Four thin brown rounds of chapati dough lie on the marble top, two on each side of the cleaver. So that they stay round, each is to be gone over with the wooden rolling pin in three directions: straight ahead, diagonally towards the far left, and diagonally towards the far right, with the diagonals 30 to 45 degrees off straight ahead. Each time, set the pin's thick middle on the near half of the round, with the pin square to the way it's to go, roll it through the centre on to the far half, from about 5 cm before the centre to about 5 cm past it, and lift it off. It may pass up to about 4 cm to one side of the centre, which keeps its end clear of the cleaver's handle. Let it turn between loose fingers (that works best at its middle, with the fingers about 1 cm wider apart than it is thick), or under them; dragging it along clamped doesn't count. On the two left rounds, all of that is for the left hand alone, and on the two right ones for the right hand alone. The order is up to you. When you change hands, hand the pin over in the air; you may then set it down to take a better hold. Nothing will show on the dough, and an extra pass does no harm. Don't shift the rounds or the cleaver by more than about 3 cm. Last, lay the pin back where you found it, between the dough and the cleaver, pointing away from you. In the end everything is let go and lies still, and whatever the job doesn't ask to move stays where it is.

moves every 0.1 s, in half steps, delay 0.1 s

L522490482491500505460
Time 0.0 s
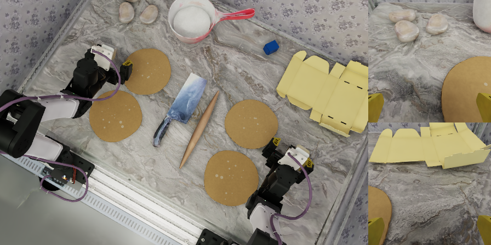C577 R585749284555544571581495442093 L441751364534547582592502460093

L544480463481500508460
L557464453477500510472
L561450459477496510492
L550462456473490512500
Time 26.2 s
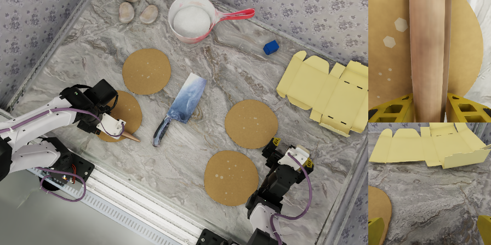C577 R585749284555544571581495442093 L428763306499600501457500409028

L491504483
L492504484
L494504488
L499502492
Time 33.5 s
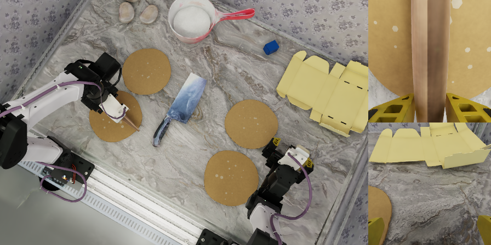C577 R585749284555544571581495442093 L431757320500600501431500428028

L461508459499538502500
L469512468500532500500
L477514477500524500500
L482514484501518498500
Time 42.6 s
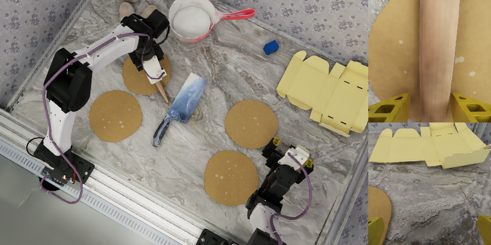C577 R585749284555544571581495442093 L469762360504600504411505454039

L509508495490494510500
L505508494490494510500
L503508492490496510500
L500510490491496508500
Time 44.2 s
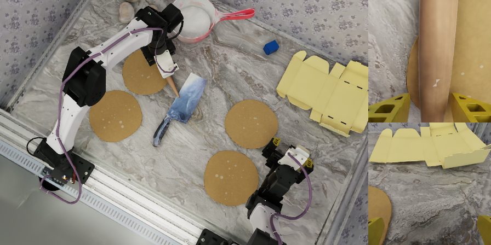C577 R585749284555544571581495442093 L477762364502600501412502453039

L492508491496498505500
L495506493
L495506496
L496504499
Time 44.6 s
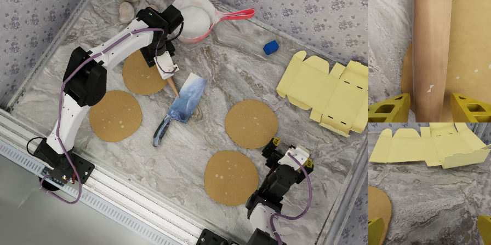C577 R585749284555544571581495442093 L476762363500600500412500452039

L496504499
L496504499
hold
hold
hold
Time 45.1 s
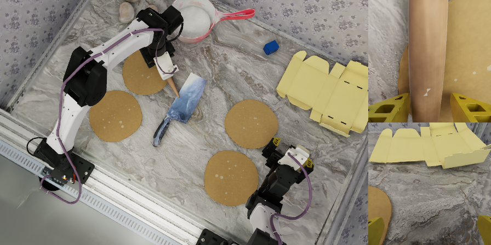C577 R585749284555544571581495442093 L476763362500600499412499452039

hold
hold
L500498503500500500482
L500498503500500500482
L500498503500500500490
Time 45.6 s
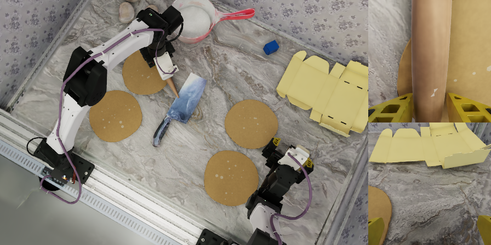C577 R585749284555544571581495442093 L476763362500600499412499452030

L500498503500500500494
L500498503500500500494
L500498503501500498493
L492478491501488498504
L485456478502474497500
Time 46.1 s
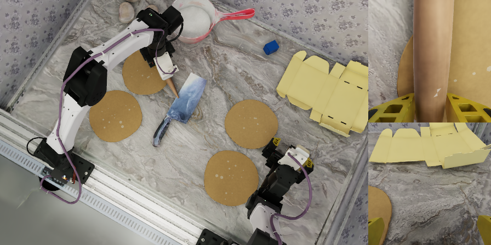C577 R585749284555544571581495442093 L476763362500600499412499452028

L471450459504460495500
L459446445504452495500
L460444443509446492490
L470446454516444487490
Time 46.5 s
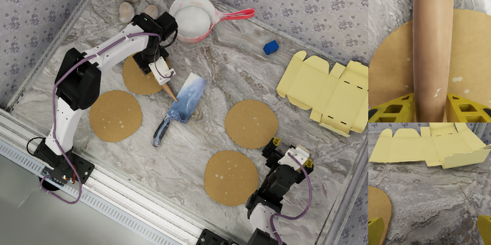C577 R585749284555544571581495442093 L469762354495600495422493438028

L480452461519444482504
L486458469523446480500
L501462488523460480500
L507472495523462480500
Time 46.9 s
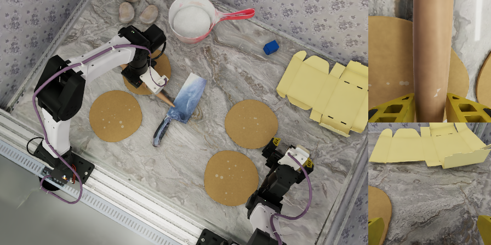C577 R585749284555544571581495442093 L460760343495600494440492421028

L512478501523466480500
L507482495520468480500
L510476503519474482500
L519468512521482483500
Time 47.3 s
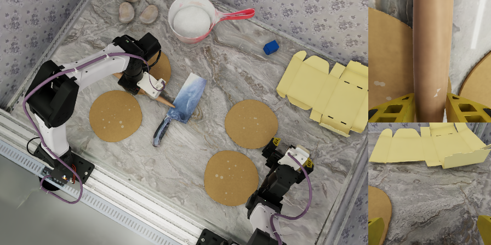C577 R585749284555544571581495442093 L457763338496600496454494411028

L522466520521488483500
L522466520519494482500
L521466519518496484500
L519464518517498485500
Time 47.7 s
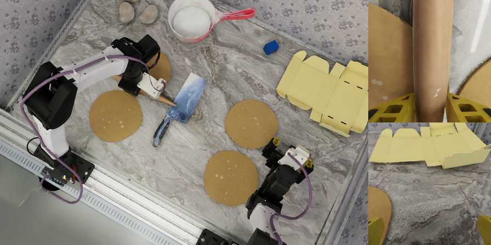C577 R585749284555544571581495442093 L457763339497600497458496410028

L518464519517498485500
L514474518513498490500
L508490516507500495500
L500508513500500500500
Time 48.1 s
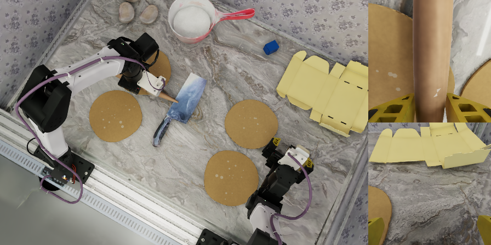C577 R585749284555544571581495442093 L459759340502600502458503409028

L496516512498500503500
L494520511495500506500
L493526512494500508500
L493524512494500508500
L494520513495500506500
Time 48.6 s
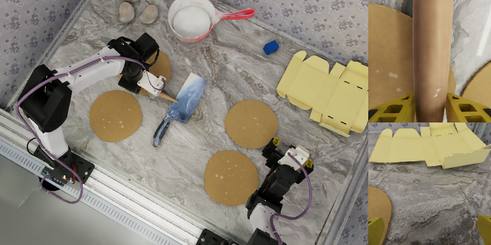C577 R585749284555544571581495442093 L459760340501600502458502409028

L496514512
L496510512
L496512512
L496512512
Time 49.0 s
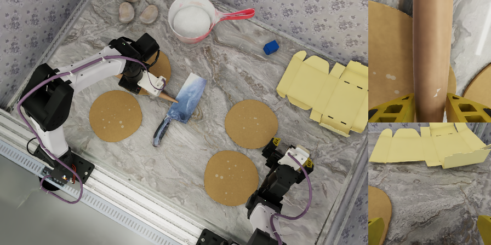C577 R585749284555544571581495442093 L459761341501600501459502409028

L495510509
L496508502
L497502498
L498500496
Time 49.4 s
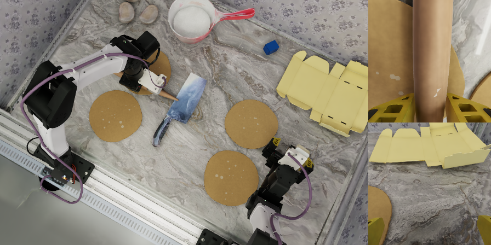C577 R585749284555544571581495442093 L459762343500600501459501409028

L498500496
L497500495
L497502495
hold
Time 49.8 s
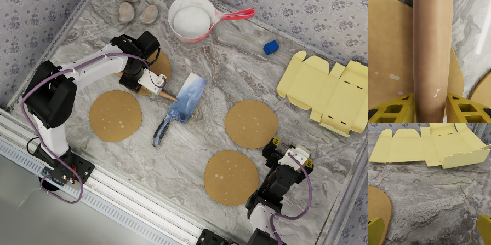C577 R585749284555544571581495442093 L459762342499600501459500409028

hold
hold
L503504502500506500514
L508506506500510500512
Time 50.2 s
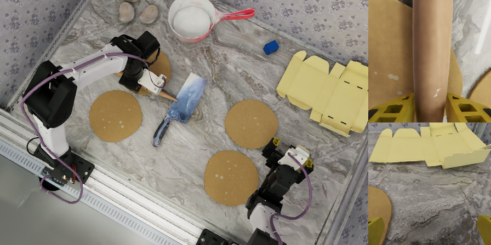C577 R585749284555544571581495442093 L458762342499600500458500409029

L517504524500510500508
L525502543500506500500
L535500563
L538500575
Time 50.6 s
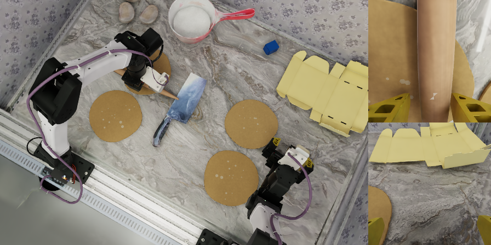C577 R585749284555544571581495442093 L462763348499600500455500411039

L522502553
L517502544
L511502534
L518502539
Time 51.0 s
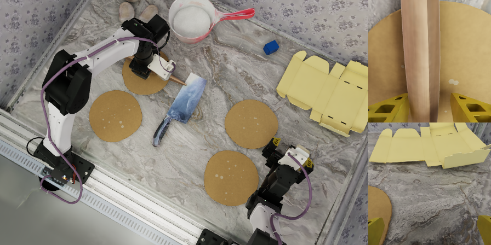C577 R585749284555544571581495442093 L468762358500600501455501411039

L509504527
L506504522
L504504518
L505504519
